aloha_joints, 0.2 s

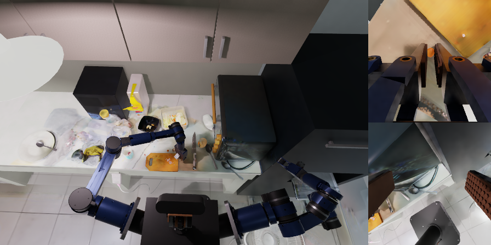R joints 99 -45 -150 -56 -146 -84, 236 -506 400, 56 -1 -83, -51 -79 -34, 75. L joints 0 88 -55 83 -74 -22, 392 27 35, 0 0 -100, 70 71 0, 8. Camera -99 -22 1343, 52 3 -86, 4 -100 -1
[0.003, 1.541, -0.961, 1.455, -1.286, -0.384, 0.11, 1.728, -0.785, -2.616, -0.985, -2.542, -1.469, 1.00]

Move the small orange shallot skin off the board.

[0.025, 1.562, -0.941, 1.476, -1.274, -0.395, 0.00, 1.728, -0.785, -2.616, -0.985, -2.542, -1.469, 1.00]
